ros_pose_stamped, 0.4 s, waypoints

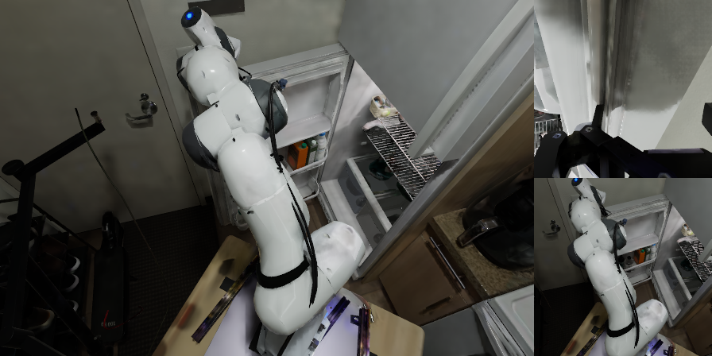R 644 550 328, 56 0 -83, 50 79 35, 88. Camera -197 1 950, 54 26 -80, 44 -90 0
pose: {position: {x: 0.6439, y: 0.5504, z: 0.3276}, orientation: {x: 0.306, y: 0.905, z: 0.097, w: 0.278}}
gripper: {position: 0.0876}

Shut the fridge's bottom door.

pose: {position: {x: 0.6362, y: 0.5622, z: 0.3234}, orientation: {x: 0.303, y: 0.912, z: 0.096, w: 0.259}}
gripper: {position: 0.0874}
